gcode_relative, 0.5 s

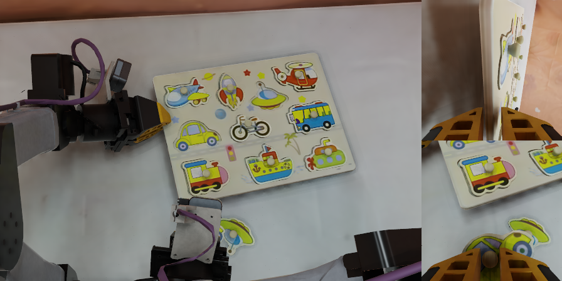R 86 29 89, 63 -12 -77, -18 -98 0, 11. L 283 77 49, 15 -89 -43, 8 -42 90, 10. Camera -5 15 810, 31 -2 -95, -6 -100 0

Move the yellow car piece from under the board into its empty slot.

T1 G91 G1 X0.1 Y-1.2 Z-1.0 A-0.4 B0.0 C0.0 S6.4
T2 G91 G1 X-1.2 Y11.0 Z-5.6 A6.4 B1.2 C0.3 S24.0
